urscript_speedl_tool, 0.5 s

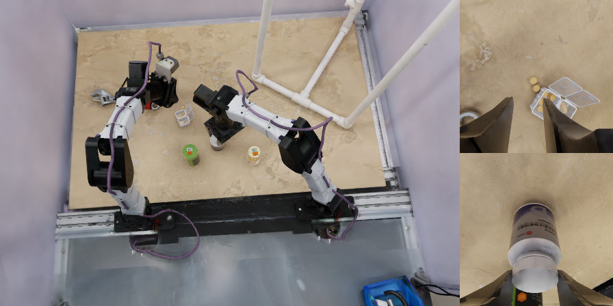R -49 1130 373, 0 100 0, 64 0 -77, 38. L -205 1122 520, 48 73 48, 83 -19 -53, 29. Camera 1215, -1 96 27, 100 1 0

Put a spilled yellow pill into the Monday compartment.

speedl(in_tool([0.000, 0.000, 0.000, 0.00, 0.00, 0.00]), a=5) # right
rq_move(255) # right
speedl(in_tool([0.003, -0.011, 0.025, 0.31, -0.43, -0.46]), a=5) # left
rq_move(186) # left
